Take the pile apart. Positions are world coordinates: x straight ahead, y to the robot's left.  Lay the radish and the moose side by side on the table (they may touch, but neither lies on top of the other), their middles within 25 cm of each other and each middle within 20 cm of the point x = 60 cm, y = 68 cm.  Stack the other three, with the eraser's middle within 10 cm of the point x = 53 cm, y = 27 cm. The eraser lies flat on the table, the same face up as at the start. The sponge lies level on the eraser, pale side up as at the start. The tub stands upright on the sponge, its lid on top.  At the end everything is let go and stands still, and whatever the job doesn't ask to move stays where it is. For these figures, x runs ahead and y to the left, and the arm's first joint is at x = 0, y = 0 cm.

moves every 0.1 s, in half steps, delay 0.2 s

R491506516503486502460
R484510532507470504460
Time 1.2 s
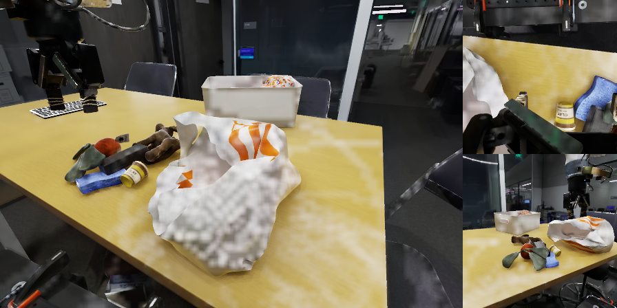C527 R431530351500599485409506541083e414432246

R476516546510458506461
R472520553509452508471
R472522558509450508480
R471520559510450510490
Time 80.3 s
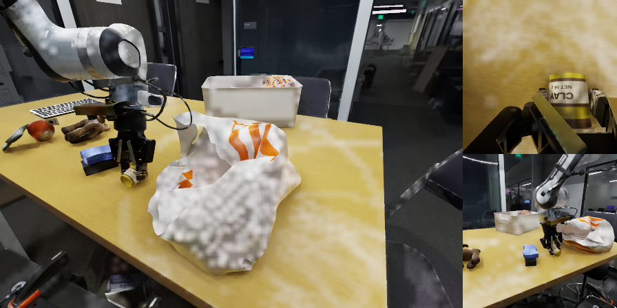C527 R437579375499594466410514542044e425439308

R501500498500500500460
R501500498500500500460
hold
hold
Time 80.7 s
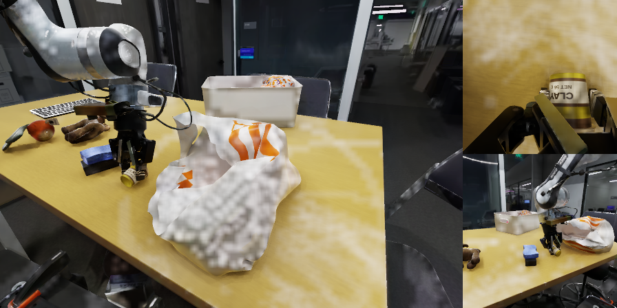C527 R437579375499594466410514542042e425438307

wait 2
R501480498
R501460498
R500442500508504491490
R502428504516508484490
R503422502525516473490
R498422495530520467490
R496428491534522464490
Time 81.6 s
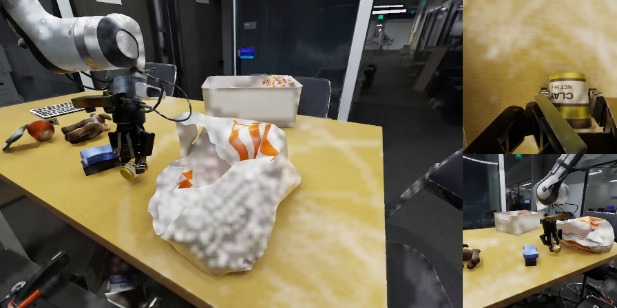C527 R438573377501595469412516545042e426436303

R493432492537522463490
R489436496539522464490
R484438500540522465490
R475442507540522465490
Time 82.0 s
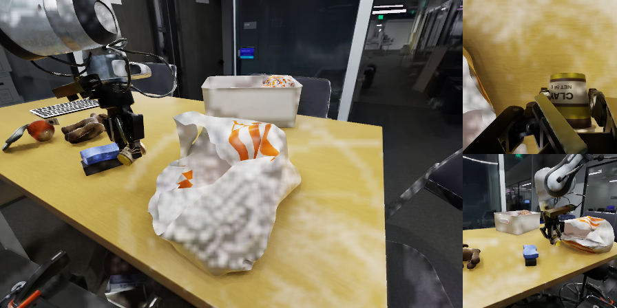C527 R439563377516597480421524556042e426432291

R469444514540522465490
R460454521540522465490
R456462528540522465490
R453472531538520466490
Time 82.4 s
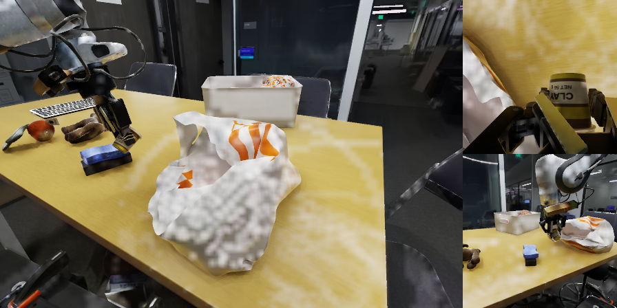C527 R437556378530595492431528567042e427429282

R452478532536522465490
R452484535536522465490
R451490541537522463490
R451496550535522462490
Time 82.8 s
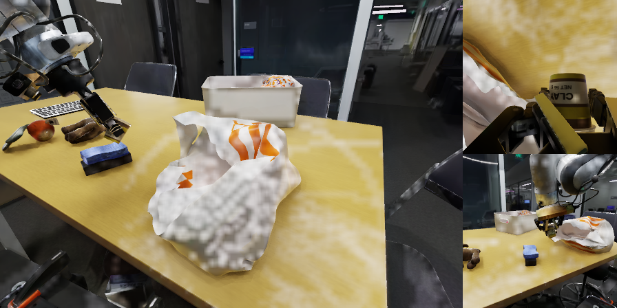C527 R431550382548587505445525580042e425429281

R448502555535522462490
R446506559535520462490
R445508561535520462490
R443512560534520464490
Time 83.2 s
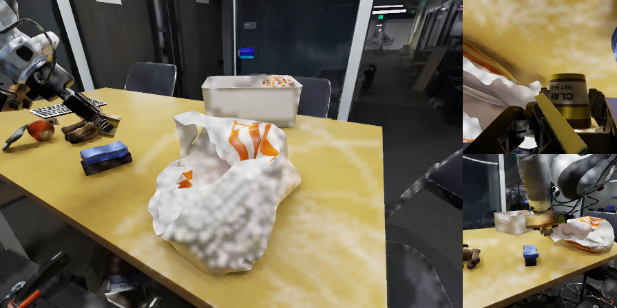C527 R425548386564576512459520589042e420431286

R443516560534520464490
R444526558535520462490
R448534555534520464490
R458532545526514474490
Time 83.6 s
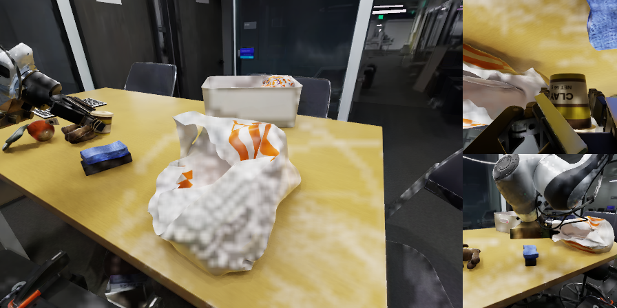C527 R419549391578561515473512596042e412435297

R466536540520508481490
R473532535514504487490
R479526529510500490490
R479522525509500492490
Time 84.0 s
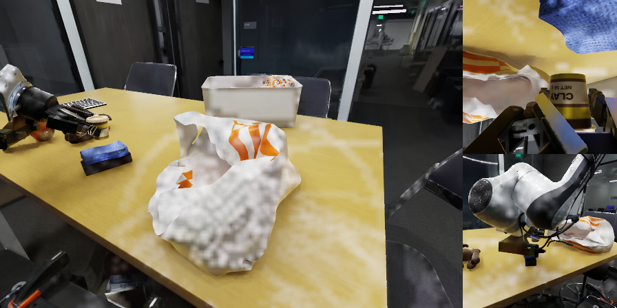C527 R415554395586549514482504598042e404442308

R478518522508498493490
R480518519507496495490
R481520517505496496490
R484520516505496496490
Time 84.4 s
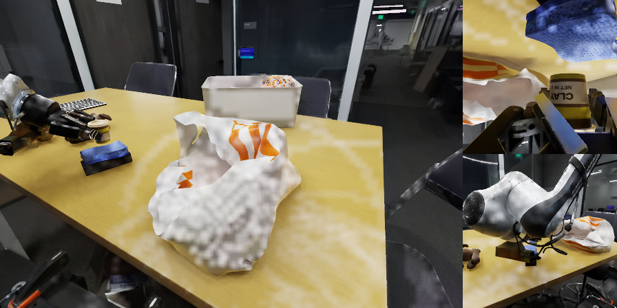C527 R414557397588546513484502599042e402445312

R485520514505496496490
R485514514505496496490
R485510514504496498490
R485504514505494498490
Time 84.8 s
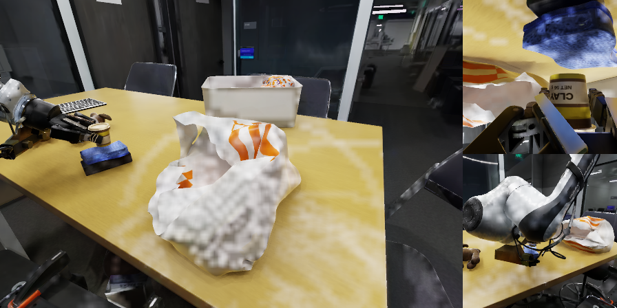C527 R414559397588545513484502599042e401447313

R485502514505494498490
R486502513505494498490
R486502513504494498490
R489504512
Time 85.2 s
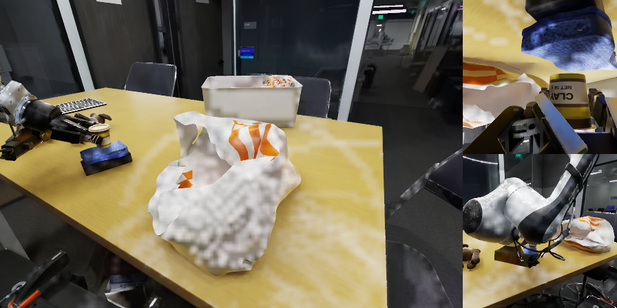C527 R414560398588545513484501599042e400447314

R492504509
R499504506
R502504505
R502502504
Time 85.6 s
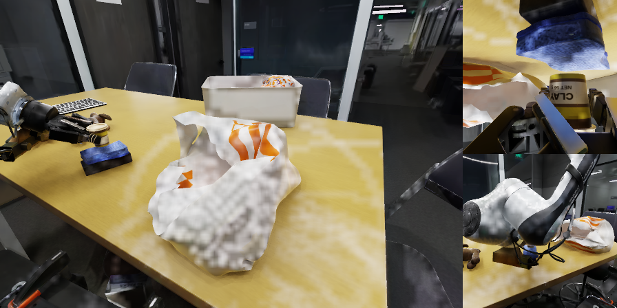C527 R412560399588544516482500598042e399448314

hold
hold
hold
hold
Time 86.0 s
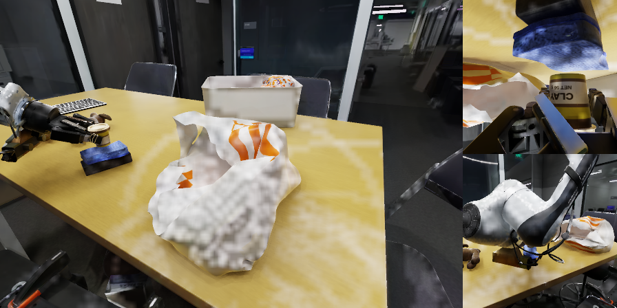C527 R412560399589544516482500598042e399448314

R498508499
R498512499
R498514499
R499518497
R498520499
R500516500
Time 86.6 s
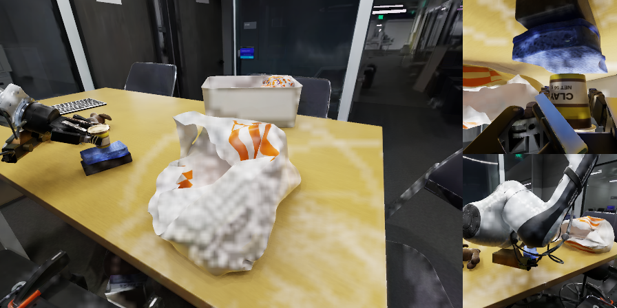C527 R412561399588544516482500598042e399449315

R500512500
R499506502
R499504502
hold
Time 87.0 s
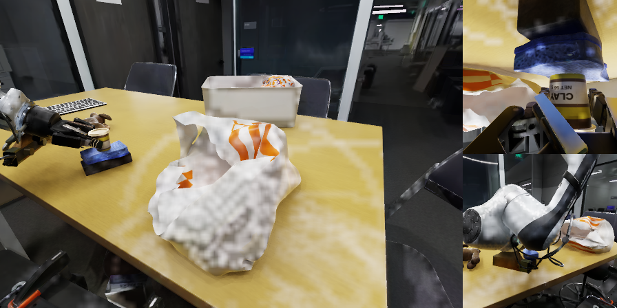C527 R412563399588544516482501598042e398450316

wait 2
R500502500502500501540
R500500500502500501540
R500500500500500500540
R498500499500500500534
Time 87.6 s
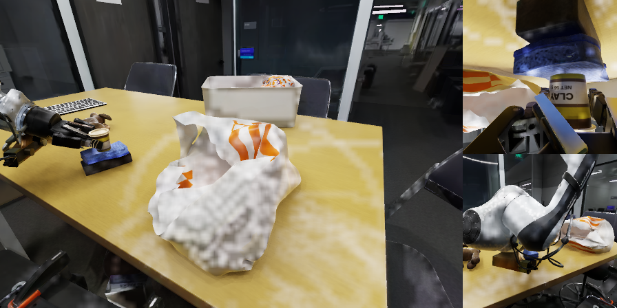C527 R412564399588544516482500598045e398450316

R497498498500500500526
R497498498500500500517
R480488495500502500509
R465478492
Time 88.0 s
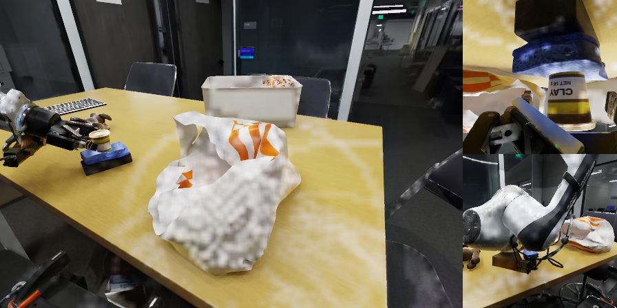C527 R411564399588544517482500598078e398450316

R443460486497502510500
R428444477493504521500
R423426470489504531500
R426410467487504534500
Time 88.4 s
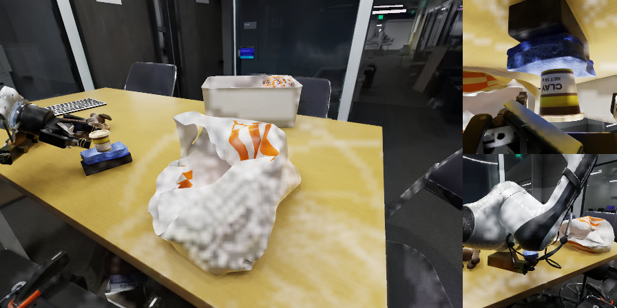C527 R406562400587546518480498598083e397449314

R444412468488502533500
R458422469488502530500
R476452473490502522500
R491478476491500516500
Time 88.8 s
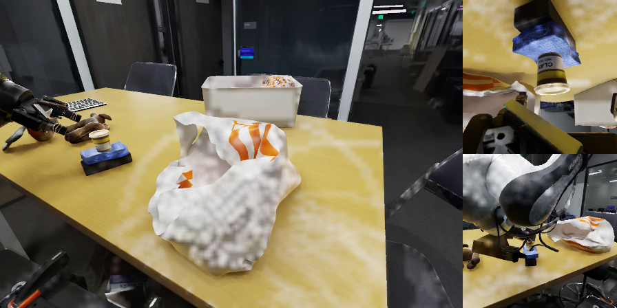C527 R395551399580558517482497598083e400444309

R498496478492500509500
R501506478492500507500
R502506476490500506500
R499504477493500505500
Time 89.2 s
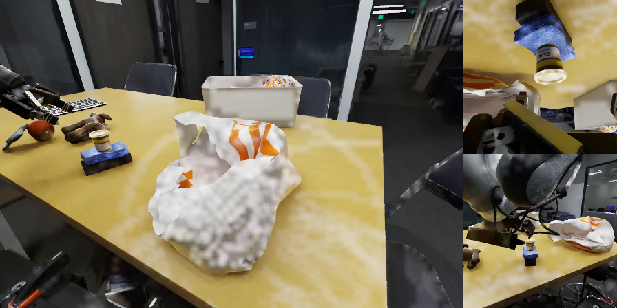C527 R393546399577562516482497598083e402441305

R502500480493500505500
R502496485
R502494492
R502496497
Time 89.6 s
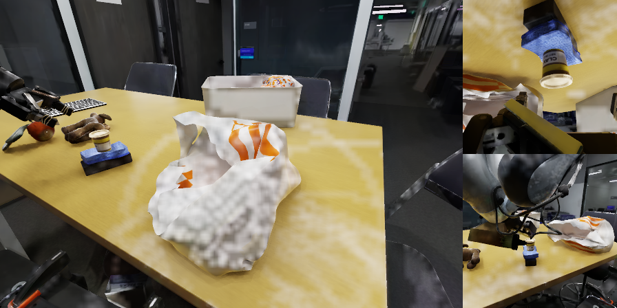C527 R393547397576564514482500598083e403441305

hold
hold
hold
hold
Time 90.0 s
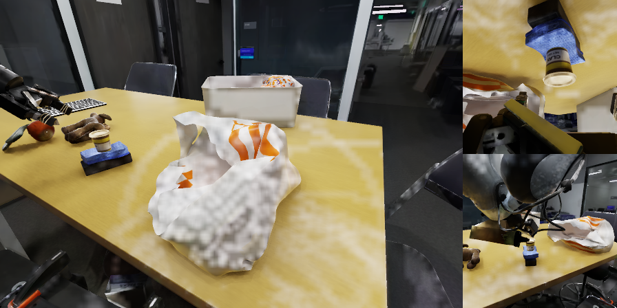C527 R393546396575565514482500598083e404440304

hold
hold
hold
hold
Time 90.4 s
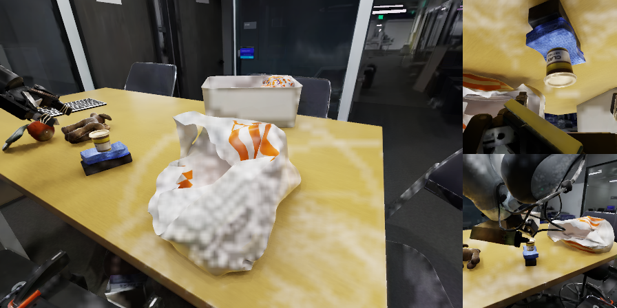C527 R393546396575565514482500598083e404440304

hold
hold
hold
hold
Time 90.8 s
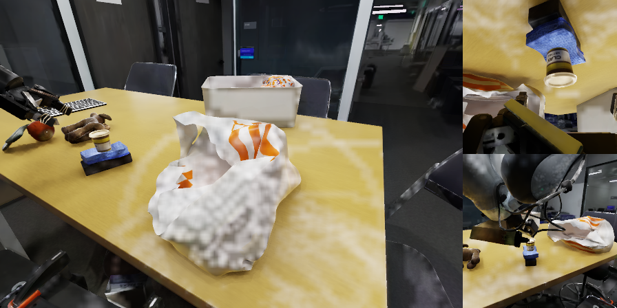C527 R393546396575565514482500598083e404440304

hold
hold
hold
hold
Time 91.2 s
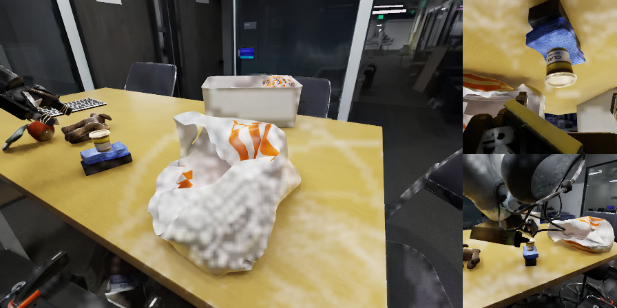C527 R393546396575565514482500598083e404440304

done
